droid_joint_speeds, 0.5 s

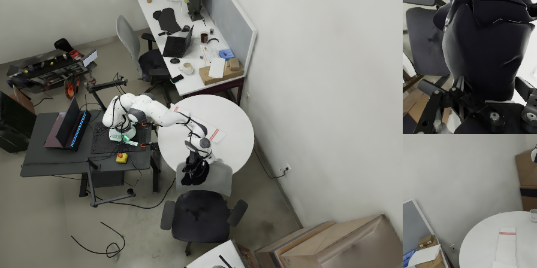R joints -18 40 -14 -82 10 120 -29, 628 -347 315, -2 2 -100, 10 99 1, 88. Camera 574 -957 1971, 3 45 -89, 100 -6 0

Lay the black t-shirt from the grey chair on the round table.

[0.00, 0.00, 0.00, 0.00, 0.00, 0.00, 0.00, 0.57]
